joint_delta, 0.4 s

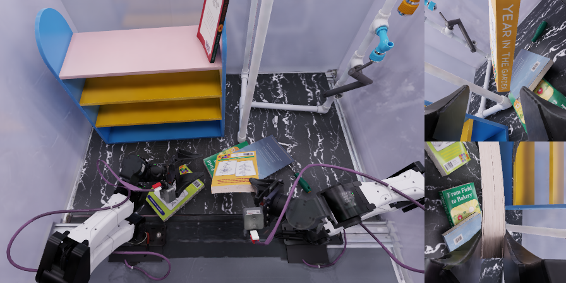R joints 106 44 55 -43 43 -38, 72 -74 293, 48 79 -38, 59 3 81, 22. L joints -23 48 13 43 68 46, 163 75 226, -3 -100 6, -58 -3 -81, 62. Camera -181 18 963, 51 2 -86, 0 -100 -3

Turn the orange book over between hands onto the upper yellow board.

R501504500497502503478 L382654445768359438501
